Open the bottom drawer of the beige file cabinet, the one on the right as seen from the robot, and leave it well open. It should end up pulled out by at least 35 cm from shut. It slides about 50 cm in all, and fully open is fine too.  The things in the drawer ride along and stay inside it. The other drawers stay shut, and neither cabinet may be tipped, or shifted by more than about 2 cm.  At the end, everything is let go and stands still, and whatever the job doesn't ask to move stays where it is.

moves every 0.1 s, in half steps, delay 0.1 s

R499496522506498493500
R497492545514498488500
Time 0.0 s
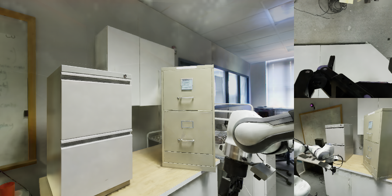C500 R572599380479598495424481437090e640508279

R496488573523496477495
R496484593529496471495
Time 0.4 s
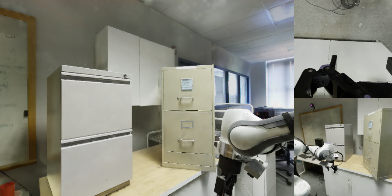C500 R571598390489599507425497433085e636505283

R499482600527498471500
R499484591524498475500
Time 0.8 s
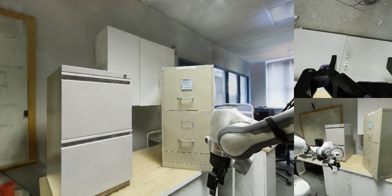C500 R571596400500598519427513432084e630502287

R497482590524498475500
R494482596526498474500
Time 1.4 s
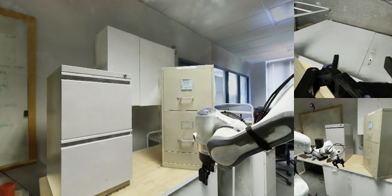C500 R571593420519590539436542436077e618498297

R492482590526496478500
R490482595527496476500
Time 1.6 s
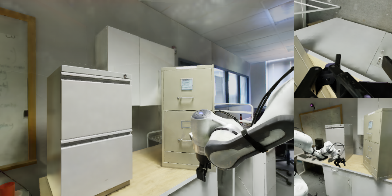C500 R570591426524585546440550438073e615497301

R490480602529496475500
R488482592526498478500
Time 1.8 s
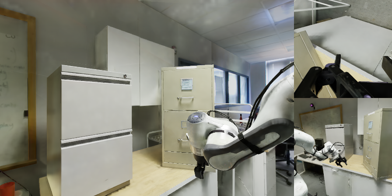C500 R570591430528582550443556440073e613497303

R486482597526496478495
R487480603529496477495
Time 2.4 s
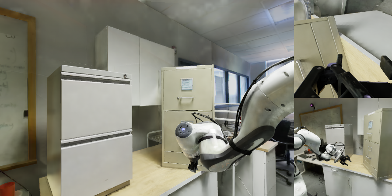C500 R569587450540562568459578453068e606497318

R490480595527498478494
R490478600529498475494
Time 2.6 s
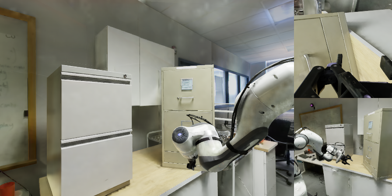C500 R568586456542555572465583457066e604498323

R490480589526498478495
R487480594527498478500
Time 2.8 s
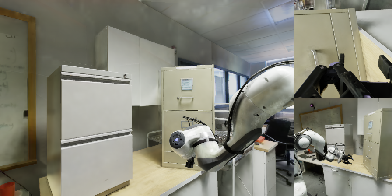C500 R568585461544549575470587462062e603498327

R487478599529496477500
R487480588526498480500
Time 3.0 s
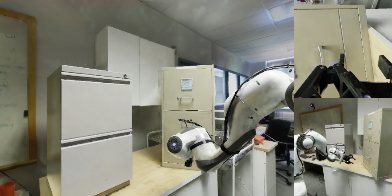C500 R568583468546539580477592469061e601500333

R486482586525498481494
R486482580525498481494
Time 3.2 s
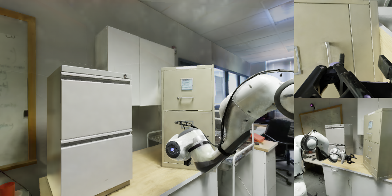C500 R568583473547533582481594473061e600502337

R483480572523498482500
R485484563520498485500
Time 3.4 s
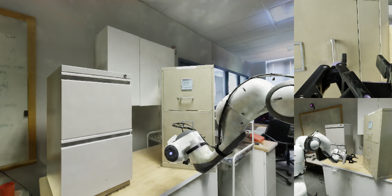C500 R568582479548524584488597479055e598504342

R486486549515498489500
R489486541514498492500
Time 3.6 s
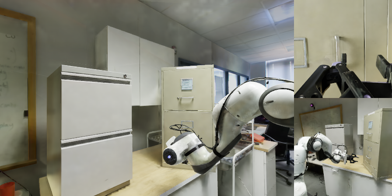C500 R567582482548520585491598482055e597506345

R491484536512500493500
R492484534512500493500
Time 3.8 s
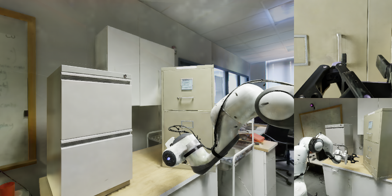C500 R566581484548517586493598484055e597507347

R493484531512500493500
R493486531512498493500
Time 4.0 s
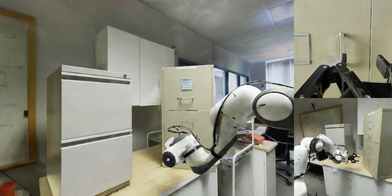C500 R566581486548515586494599486055e596507348

R493488531510498494500
R495488528510500494500
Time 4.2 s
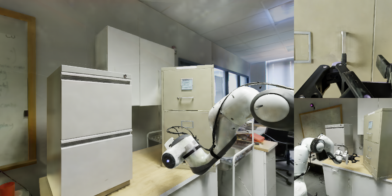C500 R566580488548512587496599488055e596508350

R496488521509500496500
R494490516506500498500
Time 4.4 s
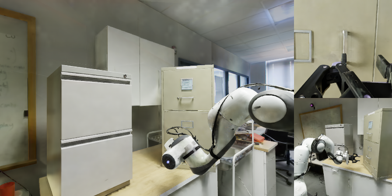C500 R566580489548511587498599489055e595509351

R494490511
R495488509
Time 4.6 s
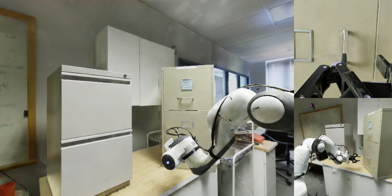C500 R566580489548510587498599489055e595509351

R495488509
R497490508
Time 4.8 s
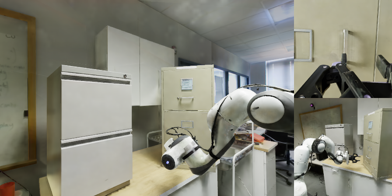C500 R566580489548510587498599490055e595509351

R497492508
R498496505
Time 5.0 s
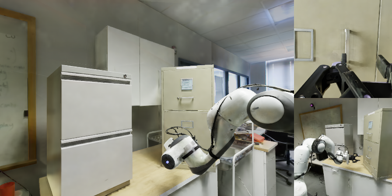C500 R566579490548510587498599490055e595509351

hold
hold
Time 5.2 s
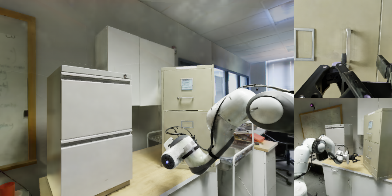C500 R565579490548509587498600491055e595509351

hold
hold
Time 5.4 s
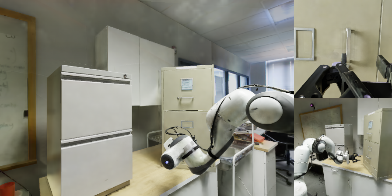C500 R565579490548509587498600491055e595510352

hold
R516494524
R531490548
R541488572501500502494
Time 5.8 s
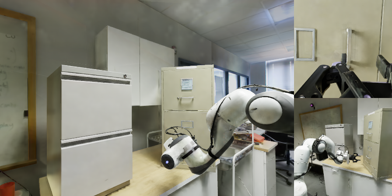C500 R567578492549507587499600492055e595510352

R545494587499498503494
R535500579
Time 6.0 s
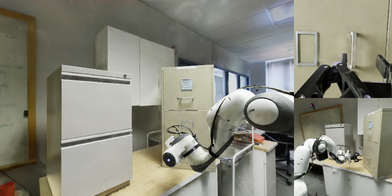C500 R571576498549506587498600494049e595511354

R529504575496498502495
R521506571494498500495
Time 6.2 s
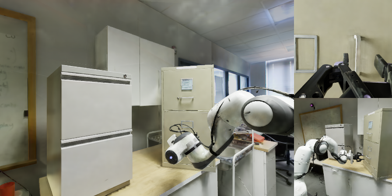C500 R574576503549506587498600494048e596513357

R513508562494496500492
R509508557493496499500
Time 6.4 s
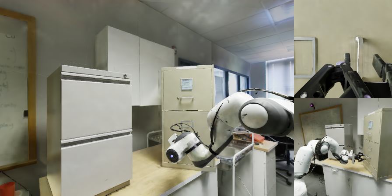C500 R575576507550506587497600494043e596515359

R505508543493496499493
R503508533493498499500
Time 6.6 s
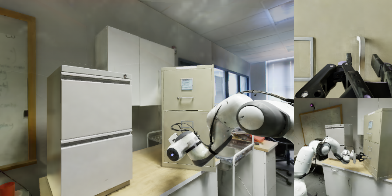C500 R576576510549506587498600494039e596516361

R500506526496496500493
R500506520496496500495
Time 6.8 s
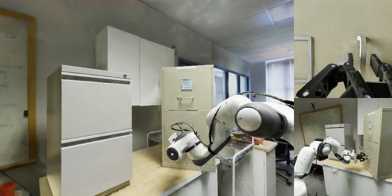C500 R576576511550506587498600494036e595517362

R502506514494496500465
R502506510494496500468
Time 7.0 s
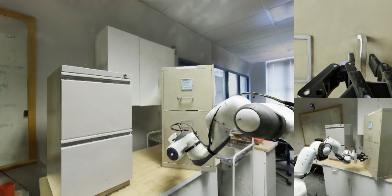C500 R576576512549506587498600494030e595517363

R501504508494498500472
R502504506494498500482
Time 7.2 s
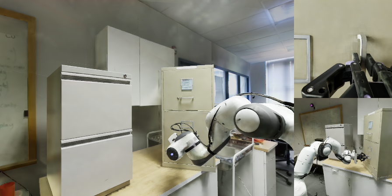C500 R576577513549506587498600494011e595518363

R502500506496498500490
R502500506496498500490
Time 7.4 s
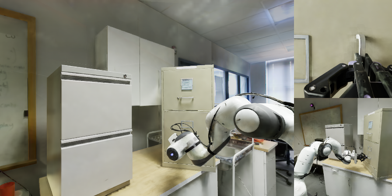C500 R576577513549506587498600494011e595518363

R502500506496498500490
R502500506496498500490
R502500506496498500490
R502500506496498500490
R502500506496498500490
R499500492496498500490
R494500476496498500490
R487500449496498500490
R479500420496498500490
R480500417496498500490
R475500393
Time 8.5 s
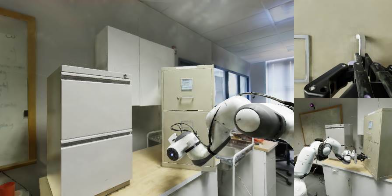C500 R576577512549507587498600494011e595517362

R469500374
R465500361
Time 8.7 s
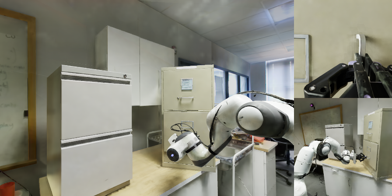C500 R575577507548507587498600493011e596515360

R463500349
R460500341
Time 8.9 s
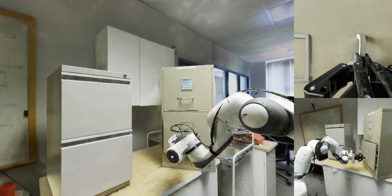C500 R573577501549507587499600493011e596512356

R460500341
R460500341
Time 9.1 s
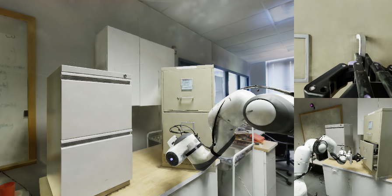C500 R572577496549507587499600493011e596510353

R460500341
R459500346
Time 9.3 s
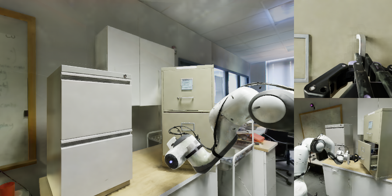C500 R570577488549507587499600493011e596508349

R459500346
R460500348
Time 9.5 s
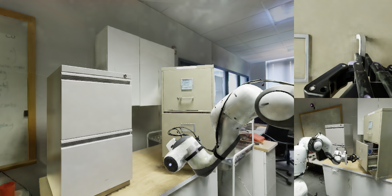C500 R568577479549507587499600492011e596505343

R461498349
R461498349
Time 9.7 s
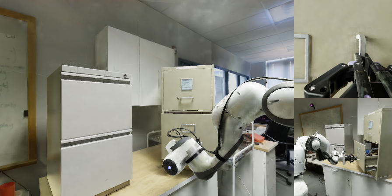C500 R566577472550507586499600492011e596503339

R458498348
R459498350
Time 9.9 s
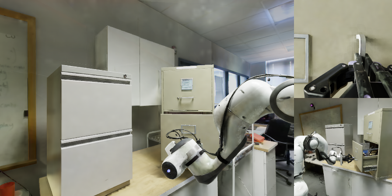C500 R565577467550508586499600492011e597502336

R459498350
R459498350
